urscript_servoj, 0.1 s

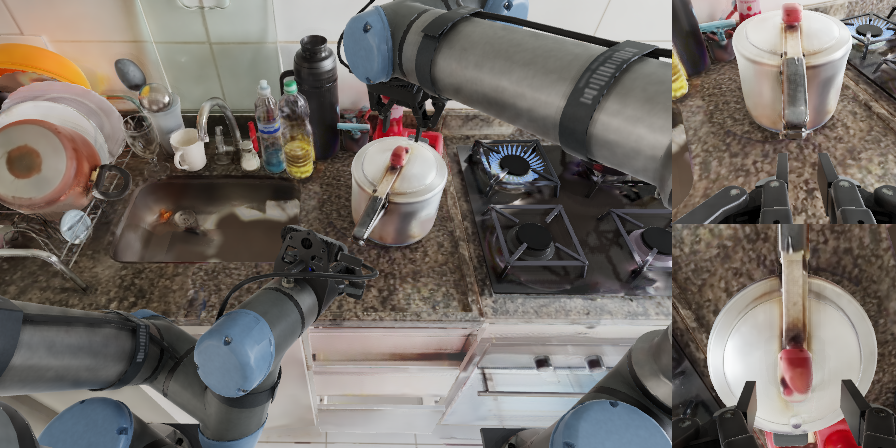R joints -55 -97 -94 -78 88 240, 529 -105 266, 5 -1 -100, 43 91 1, 58. L joints -120 -85 -160 34 94 -3, 295 5 191, 78 -36 -52, -42 -91 0, 21. Camera -108 1 761, 64 2 -77, 2 -100 -1
servoj([-0.9578, -1.6931, -1.6338, -1.3542, 1.5408, 4.1815]) # right
rq_move(87) # right
servoj([-2.0900, -1.4840, -2.7989, 0.5977, 1.6417, -0.0582]) # left
rq_move(193) # left

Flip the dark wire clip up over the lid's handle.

servoj([-0.9570, -1.6903, -1.6200, -1.3674, 1.5407, 4.1812]) # right
servoj([-2.0976, -1.4559, -2.7888, 0.5550, 1.6509, -0.0576]) # left
